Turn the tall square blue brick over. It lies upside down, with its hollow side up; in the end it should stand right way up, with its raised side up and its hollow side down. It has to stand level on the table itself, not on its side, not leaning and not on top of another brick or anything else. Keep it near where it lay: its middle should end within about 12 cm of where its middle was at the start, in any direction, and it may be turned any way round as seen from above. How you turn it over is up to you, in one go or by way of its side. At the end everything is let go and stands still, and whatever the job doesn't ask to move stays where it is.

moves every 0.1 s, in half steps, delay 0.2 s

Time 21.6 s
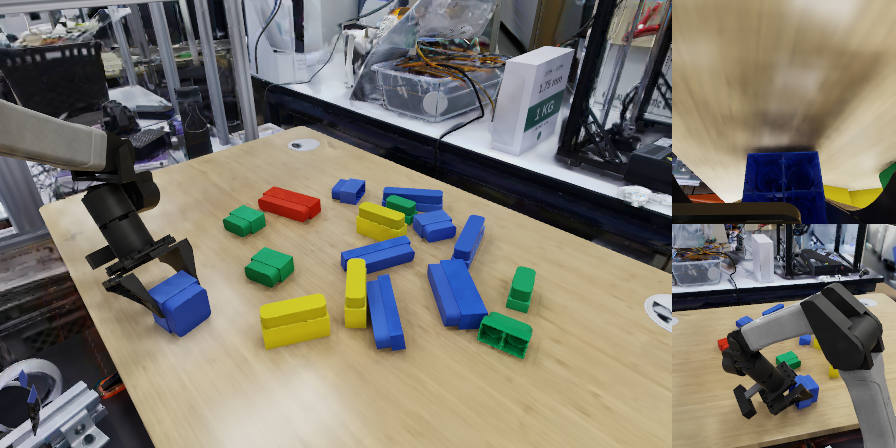C532 R438606367543584466563499578060

R495508484494500499490
R496506487
R497506489
R495506493
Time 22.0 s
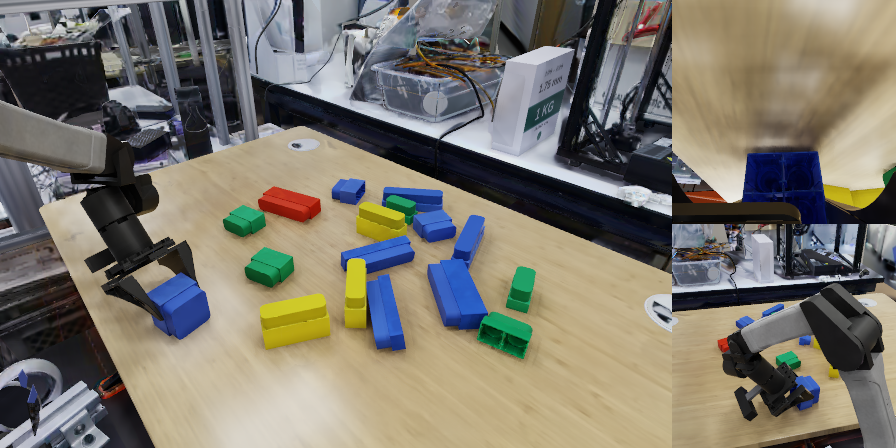C532 R438607366544582465563500578060

R496506495
R495506497
R495506497
R499492506505498503514
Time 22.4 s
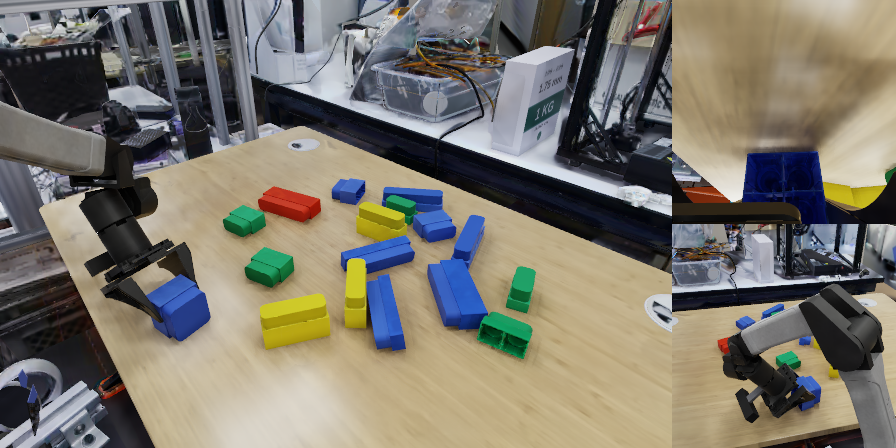C532 R438607365545581464563500578060

R504476518512496502514
R504468522516496499512
R510456528520496497500
R511452526520496497500
